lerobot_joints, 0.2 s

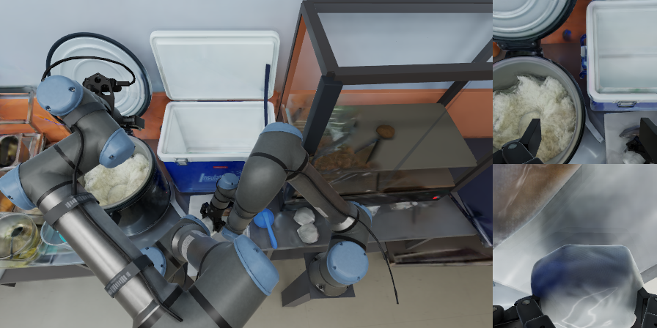R joints -26 -138 -121 2 116 116, 245 173 48, -31 36 -88, -76 -66 0, 71. L joints -45 -52 -110 -84 71 41, 368 371 619, 49 3 -87, 0 -100 -4, 88. Camera -164 24 1234, 54 -3 -84, -3 -100 2
{"right_j1.pos": -25.6, "right_j2.pos": -137.8, "right_j3.pos": -121.4, "right_j4.pos": 1.8, "right_j5.pos": 115.6, "right_j6.pos": 115.6, "right_grip.pos": 81, "left_j1.pos": -44.8, "left_j2.pos": -52.5, "left_j3.pos": -110.4, "left_j4.pos": -84.0, "left_j5.pos": 71.4, "left_j6.pos": 41.1, "left_grip.pos": 100}

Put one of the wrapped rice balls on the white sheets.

{"right_j1.pos": -25.7, "right_j2.pos": -138.2, "right_j3.pos": -121.4, "right_j4.pos": 2.6, "right_j5.pos": 116.0, "right_j6.pos": 116.3, "right_grip.pos": 81, "left_j1.pos": -44.8, "left_j2.pos": -52.5, "left_j3.pos": -110.4, "left_j4.pos": -84.0, "left_j5.pos": 71.4, "left_j6.pos": 41.1, "left_grip.pos": 100}
